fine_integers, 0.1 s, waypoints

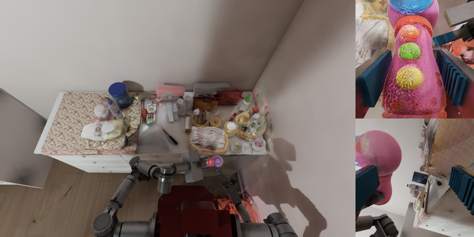R 279 -161 125, 87 47 14, 22 -14 -97, 74. L 310 -76 192, 27 -63 -72, -96 -17 -22, 46. Camera 76 50 1128, 48 3 -88, 1 -100 -2
27892,-16139,12547,-13894,6306,-10645,7400,30958,-7625,19207,19617,-18013,9733,4583

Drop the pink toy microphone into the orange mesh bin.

26479,-13567,15461,-12114,6854,-8730,7400,31003,-7632,19248,19635,-18001,9765,39
